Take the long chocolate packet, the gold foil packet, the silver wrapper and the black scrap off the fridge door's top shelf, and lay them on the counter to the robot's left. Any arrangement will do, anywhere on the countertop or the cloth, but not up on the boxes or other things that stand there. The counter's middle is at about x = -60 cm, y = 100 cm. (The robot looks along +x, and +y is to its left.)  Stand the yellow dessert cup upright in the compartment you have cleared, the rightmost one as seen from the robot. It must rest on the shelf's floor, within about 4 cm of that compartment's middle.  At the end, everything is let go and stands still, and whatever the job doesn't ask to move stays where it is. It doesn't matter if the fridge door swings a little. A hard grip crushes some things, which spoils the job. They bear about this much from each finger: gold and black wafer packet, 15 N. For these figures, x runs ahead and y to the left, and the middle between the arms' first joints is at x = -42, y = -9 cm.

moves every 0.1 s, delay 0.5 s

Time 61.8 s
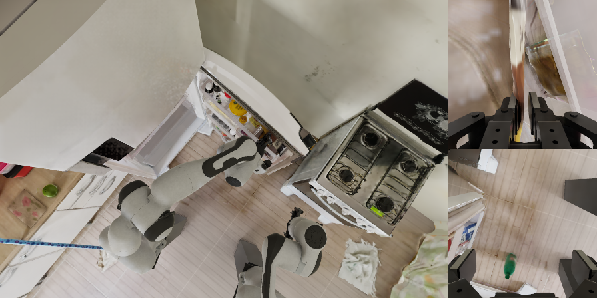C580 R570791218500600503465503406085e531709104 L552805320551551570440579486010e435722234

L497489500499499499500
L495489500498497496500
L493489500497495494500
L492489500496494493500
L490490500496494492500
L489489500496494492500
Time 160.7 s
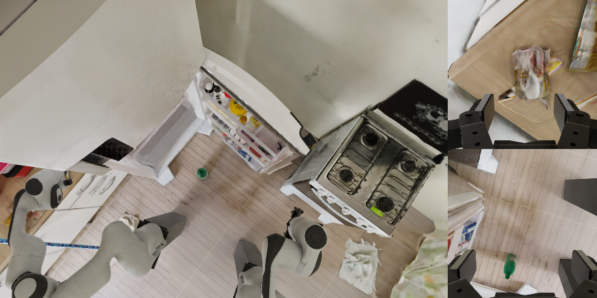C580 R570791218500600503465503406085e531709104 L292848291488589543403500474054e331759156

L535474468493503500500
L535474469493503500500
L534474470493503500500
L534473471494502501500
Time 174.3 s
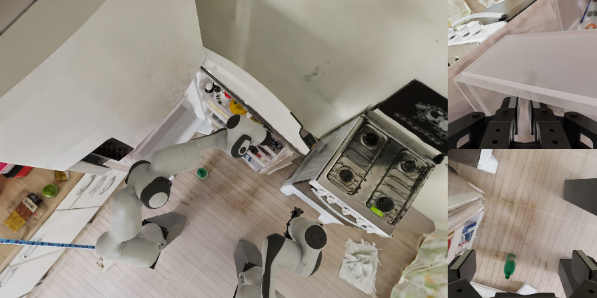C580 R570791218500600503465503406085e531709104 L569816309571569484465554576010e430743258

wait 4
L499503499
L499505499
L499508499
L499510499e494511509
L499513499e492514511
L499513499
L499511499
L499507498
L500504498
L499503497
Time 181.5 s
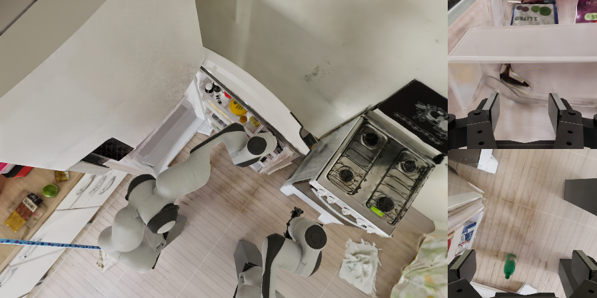C580 R570791218500600503465503406085e531709104 L561808314536589526430508571044e439728240

L501502499
hold
hold
hold
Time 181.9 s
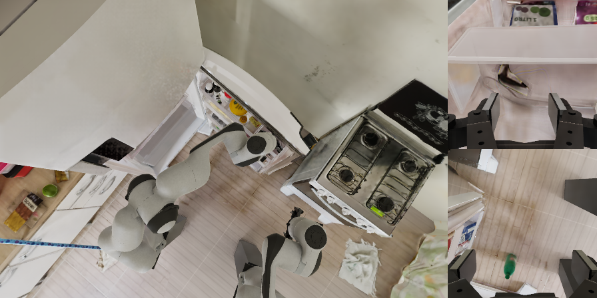C580 R570791218500600503465503406085e531709104 L560809314536590525429509570044e439728240

hold
L506503500499498496500
L510506500497494492500
L514509500496491489500
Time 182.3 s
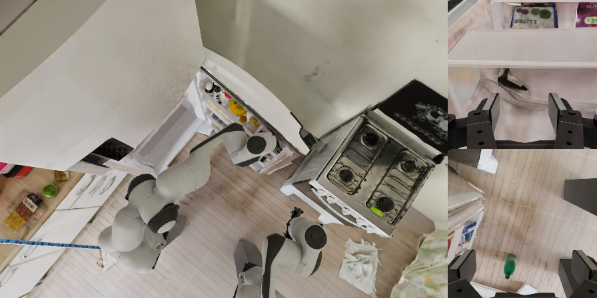C580 R570791218500600503465503406085e531709104 L560810314536590525429509570044e439729241

L516512500495488488500
L515513501495487488500
L514513501495487488500
L511513502497490491500
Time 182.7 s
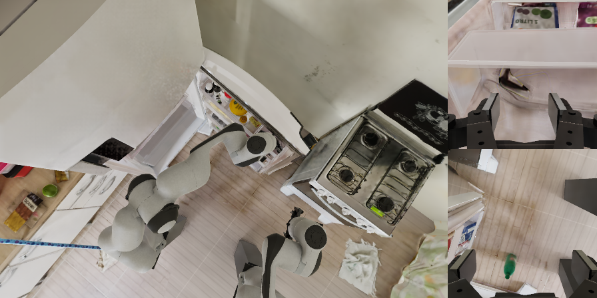C580 R570791218500600503465503406085e531709104 L561810314538589524429511570044e439729241

L507514503498493495500
L505515503499496497500
L504514504500497498500
L504509504500497498500
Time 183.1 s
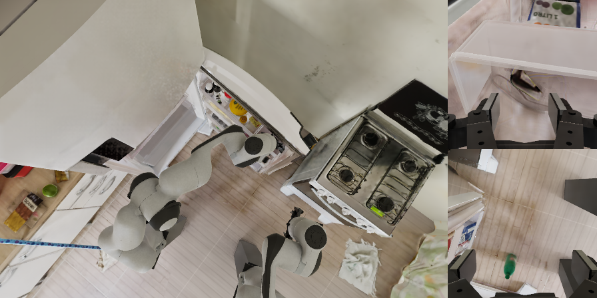C580 R570791218500600503465503406085e531709104 L565813314545586524425523562044e440731242

L503505504501497498500
L502501505502496500500
L501499506503495502500
L500499506504494503500
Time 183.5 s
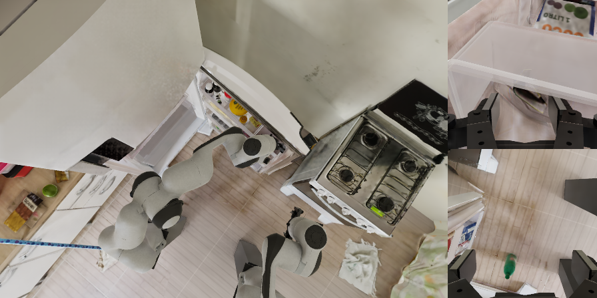C580 R570791218500600503465503406085e531709104 L566818314547585523424526559044e441733244

L498499507505494504500
L497499508505494506500
L495499508505494506500
L494499509506494507500
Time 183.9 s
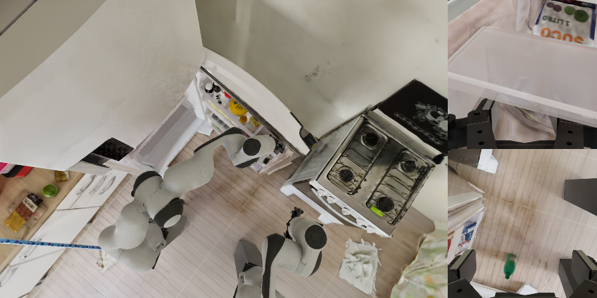C580 R570791218500600503465503406085e531709104 L566820314547585524423526558044e442734244

L493500509506494508500
L492499509506494508500
L492499509505493508500
L492499509505493508500
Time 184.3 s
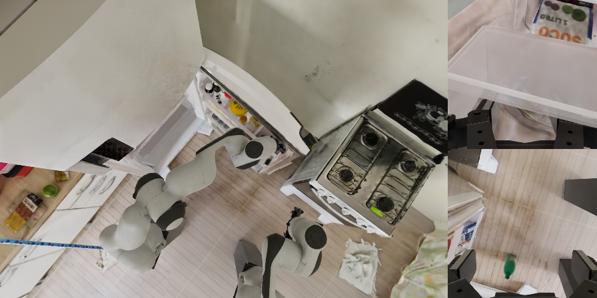C580 R570791218500600503465503406085e531709104 L567820314544586528420522556044e444734242

L492499509505493508500
L492499509506493509500
L491499509507492510500
L493499509506493508500
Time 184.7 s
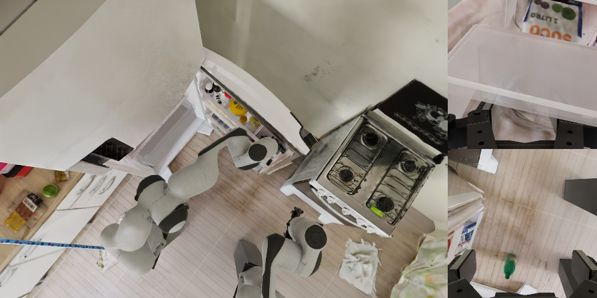C580 R570791218500600503465503406085e531709104 L565821315538587532418516555044e446734240

L496499507505495505500
L498500506504496503500
L499500506503496502500
L499500506503497502500
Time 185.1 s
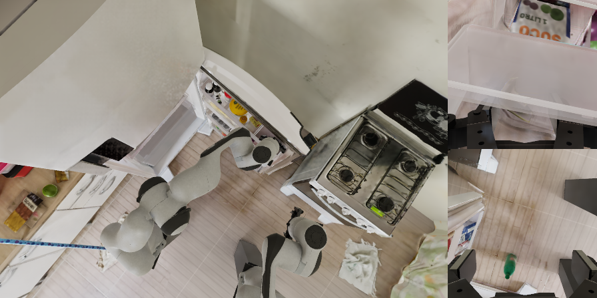C580 R570791218500600503465503406085e531709104 L564821316531588536415509552044e448734238

L500500506502497502500
L500500506502497502500
L500500506503497502500
L500499506503497502472
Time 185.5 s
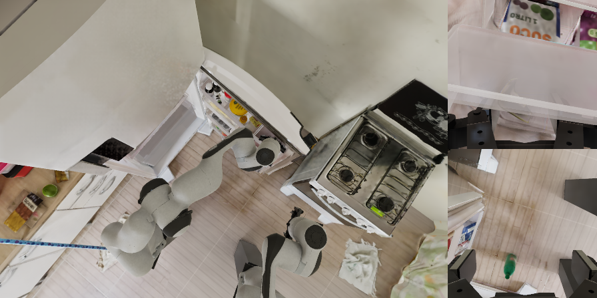C580 R570791218500600503465503406085e531709104 L563821317528588539414505550044e449734237

L501499506503497501472
L502499505502497501476
L502500503501498500485
L501501502501499500494
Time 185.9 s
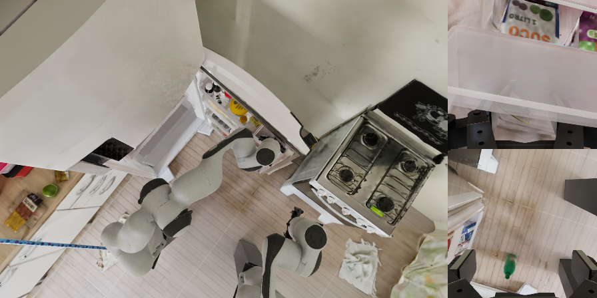C580 R570791218500600503465503406085e531709104 L563822317527588539414505550044e449734237

L500501503501499500495
L499501502500500500495
L499501502500500500495
hold
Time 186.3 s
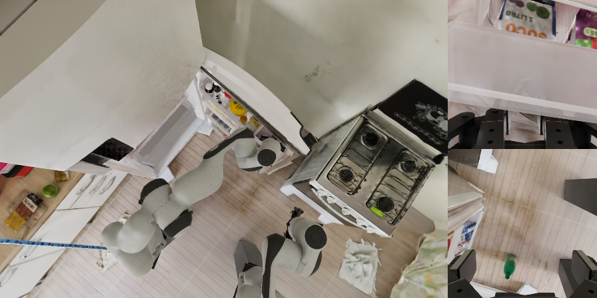C580 R570791218500600503465503406085e531709104 L563821318526588541413503548021e450734236

hold
hold
hold
L499496501502500499490
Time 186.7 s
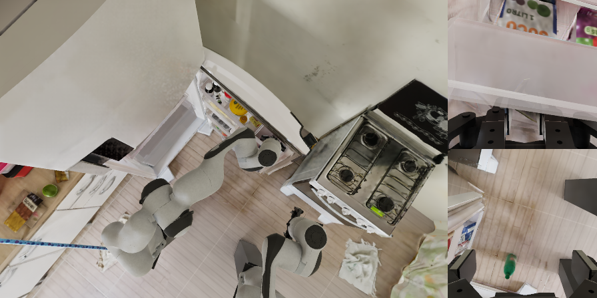C580 R570791218500600503465503406085e531709104 L563821318525587541412503548021e450735236

L498492501503500499490
L498488500505500498490
L499483498505501496490
L499479496506503495490
L497476494506504495490
L493475493506505496490
L490474491506506496490
L488474490505507497490
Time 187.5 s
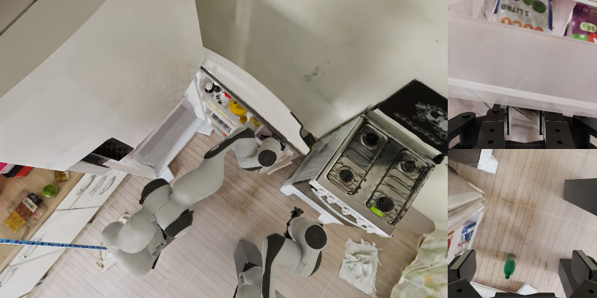C580 R570791218500600503465503406085e531709104 L563821320525586544412501548021e450734236

L487475489504508497490
L485475488502509498490
L484475489502511499490
L476464483502514499490
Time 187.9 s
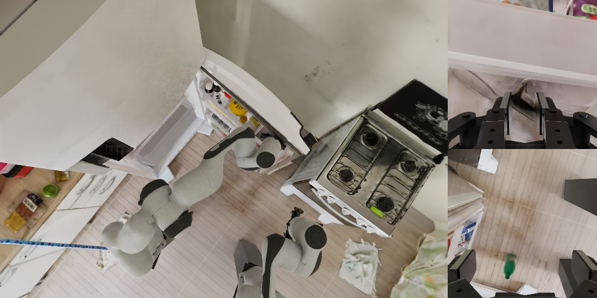C580 R570791218500600503465503406085e531709104 L564816322530582548414501551021e449733235

L470454477502517498490
L468457473502514498490
L468464472501511498490
L475478474500507499490
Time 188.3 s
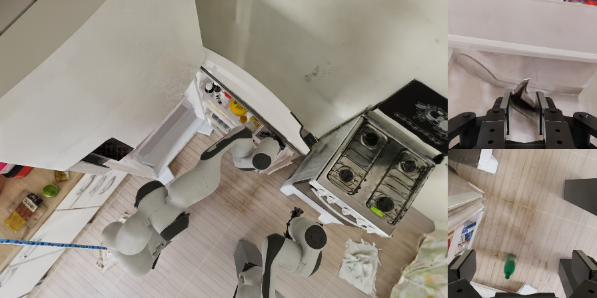C580 R570791218500600503465503406085e531709104 L562810322533580550417500556021e445728234

L483489476499505499490
L488495480499504499490
L492497483499504498490
L493497485499504498490
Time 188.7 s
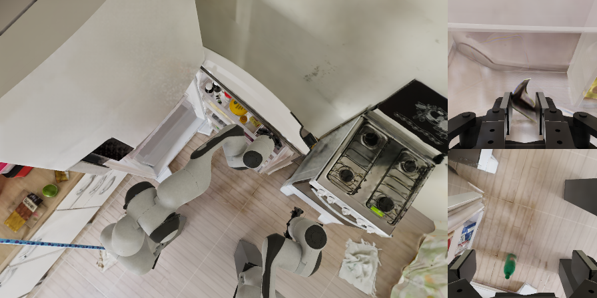C580 R570791218500600503465503406085e531709104 L557799320539578549424498565021e439723233

L494496487499503498490
L493496489
L493498491
L495501494
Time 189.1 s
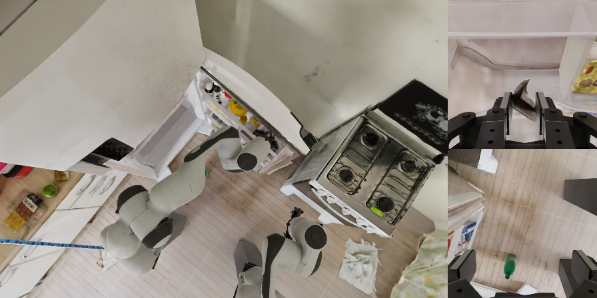C580 R570791218500600503465503406085e531709104 L554797318540578548425498566021e435719230

L498503496
L500504499
L502503501
L502501502
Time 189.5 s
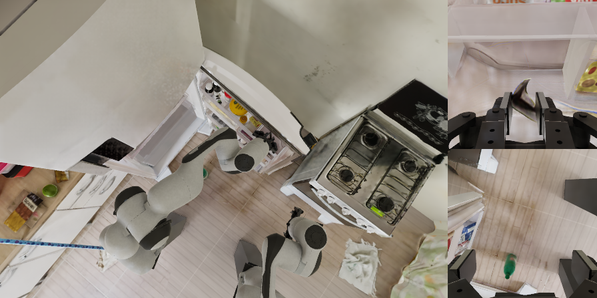C580 R570791218500600503465503406085e531709104 L553796315542578547426499568021e434717229

L503500503
L503500503
L503500503
L503500502
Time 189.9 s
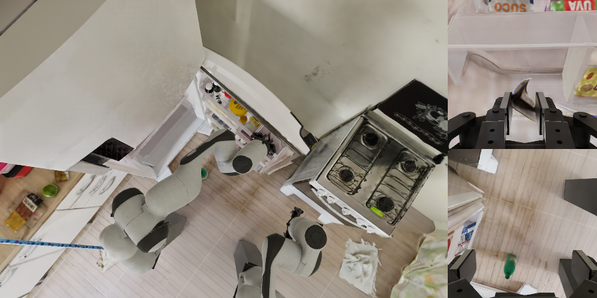C580 R570791218500600503465503406085e531709104 L552796314542578546427499568021e433716228

L503500502
L503500502
L503500502
L489499498499498500490
L474497493498496501490
L461496488497494502490
L449495482497492503490
L442493477497491504490
L439493473496491504490
L437494472496490504490
L435495471496490505490
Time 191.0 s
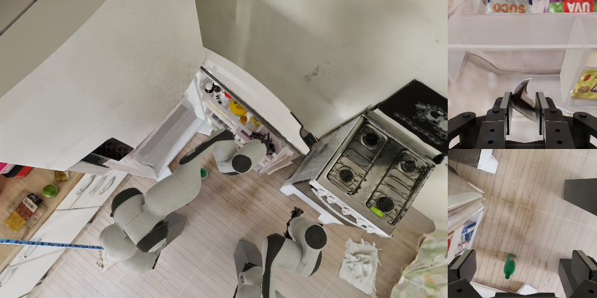C580 R570791218500600503465503406085e531709104 L549796314541579546425501566021e431715226

L435496472496490506490
L434496471496490506490
L434496471496490506490
L435496472496491506490
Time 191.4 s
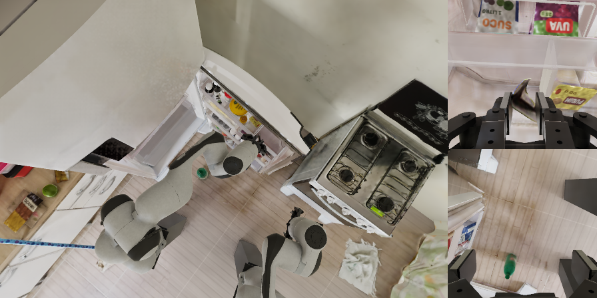C580 R570791218500600503465503406085e531709104 L537794311538580546421502561021e425710220

L435496472496491506490
L435496472496492506490
L435496472496492506490
L435496473496492505490
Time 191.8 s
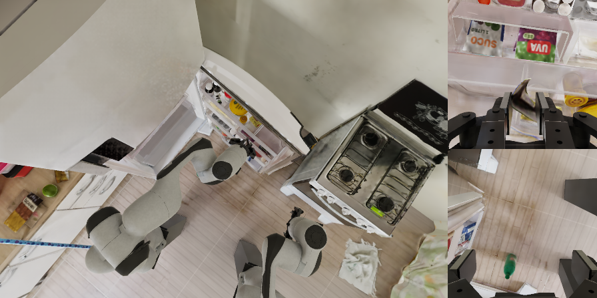C580 R570791218500600503465503406085e531709104 L523793306532583546416503554021e418705210

L434496473496492505490
L435497473496492505490
L436497472496492505490
L437497471496492504490
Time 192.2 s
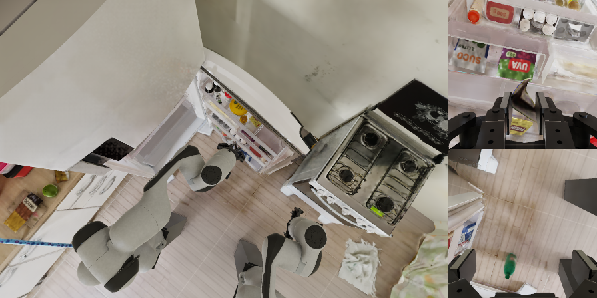C580 R570791218500600503465503406085e531709104 L509791301526586545412502548021e412702200

L438497471495492504490
L439497470495492504490
L439497469495492503490
L441497469495493503490
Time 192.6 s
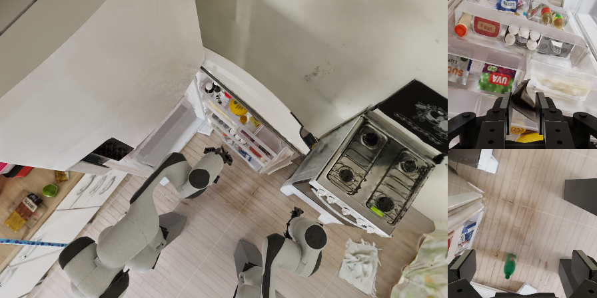C580 R570791218500600503465503406085e531709104 L495790296521588543409502541021e405701189

L441498468495493503490
L441498468495493502490
L443499468495493502490e462519457
L442499467495493502490e462522457
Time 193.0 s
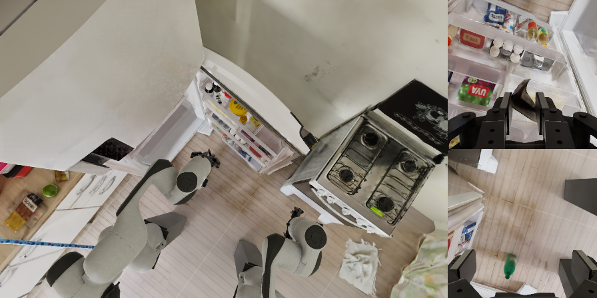C580 R570791218500600503465503406085e531709104 L480789292515590541406501533021e398702179

L443500467495494502490
L445500466495494502490
L446500465495494501490
L446501465495494501490
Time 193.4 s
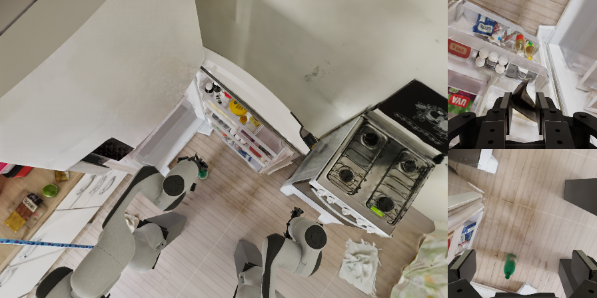C580 R570791218500600503465503406085e531709104 L466787286511592538404500526021e391705169

L446501467495494501490
L445502467495494502490
L444503467496494502490
L444503468496495502490
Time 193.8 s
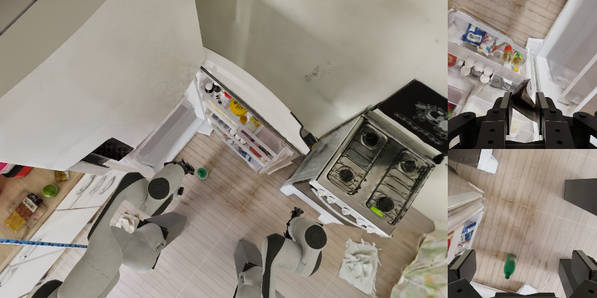C580 R570791218500600503465503406085e531709104 L452786280507594534402500519021e384710159

L444504467496495502490
L444504467496495502490
L445505467496495502490
L446506467496495502490
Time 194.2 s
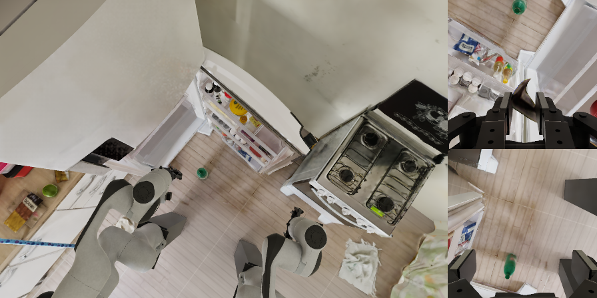C580 R570791218500600503465503406085e531709104 L439785273505595530401501513021e379717149

L446507467496495502490
L447508467496495502490
L448509467496495502490
L448509467496496502490e495548468
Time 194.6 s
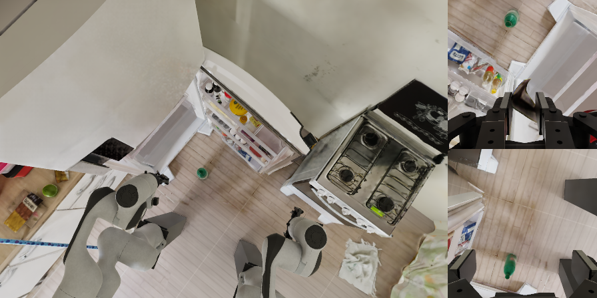C580 R570791218500600503465503406085e531709104 L425784266503597525400501508021e376725140

L449510467496496502490e496548470
L450511468497496501490
L450513469497496501490
L451514470497496501490
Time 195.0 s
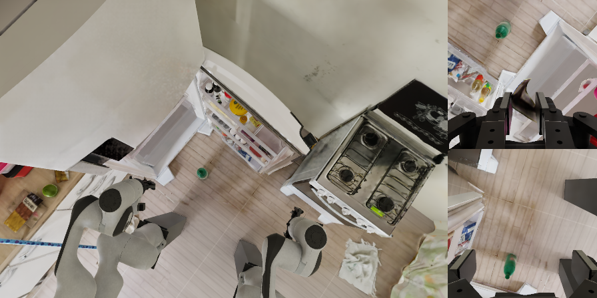C580 R570791218500600503465503406085e531709104 L412784259502598521400501503021e376734132

L450516471497496501490
L450518473497497501490
L451519475497497501490
L452522478497497501490
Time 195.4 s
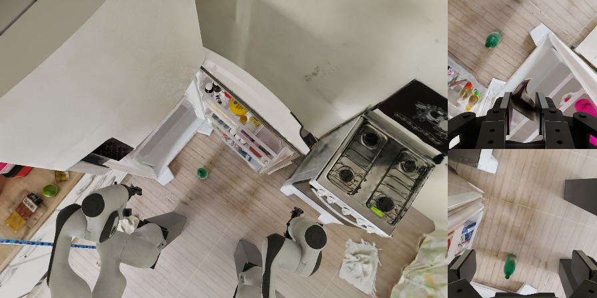C580 R570791218500600503465503406085e531709104 L398784252501598517400501498021e377743125

L453524482497497501490
L454525484497498501490
L456529489498498501490
L457531495
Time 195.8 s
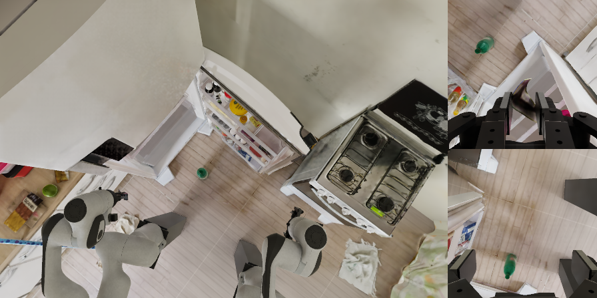C580 R570791218500600503465503406085e531709104 L384786247500599515400501494021e381749120

L459532501500499502490
L461534508501499502490
L462535513
L463535515501499502490
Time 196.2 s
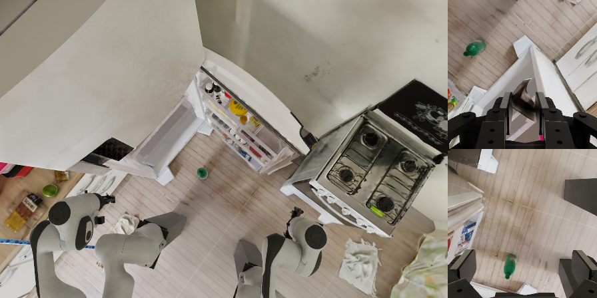C580 R570791218500600503465503406085e531709104 L370791243500599514400501491021e385752118

L463534517501499501490
L461533518501499501490
L460530518501499502490
L459528520501499502490
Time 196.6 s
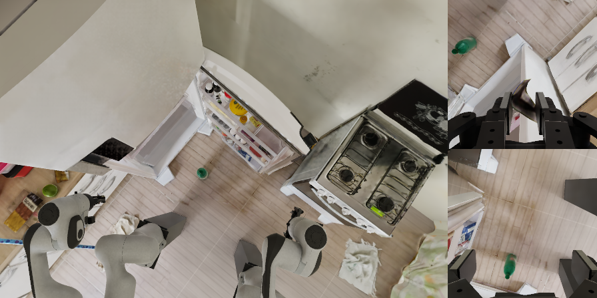C580 R570791218500600503465503406085e531709104 L357797245499599516401501489021e385750119

L459526522502499502490e467478524
L460525524502499502490e463481526
L461525526502499501490
L461524527502498501490
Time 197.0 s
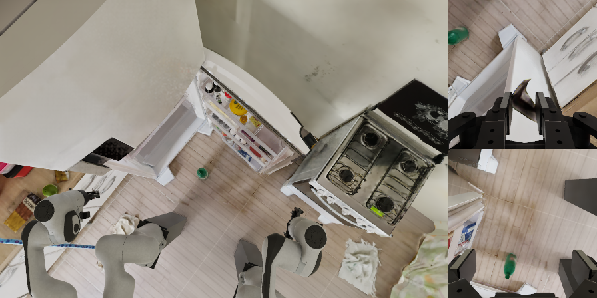C580 R570791218500600503465503406085e531709104 L347806250499598520401501487021e382744123

L461524527502498501490
L460524527501497502490
L460524528501497502490
L461524528502496502490
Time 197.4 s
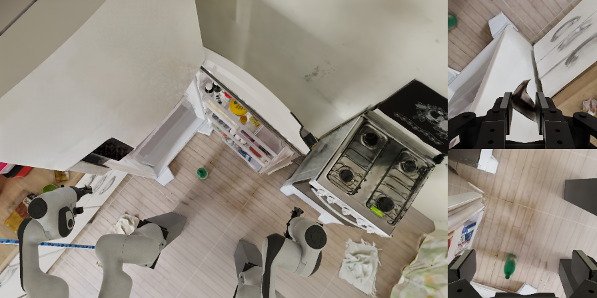C580 R570791218500600503465503406085e531709104 L335812256497597524401501485021e376739128

L462524528502496502490
L462524528502496502490
L463523528502496502490
L463524529503496502490
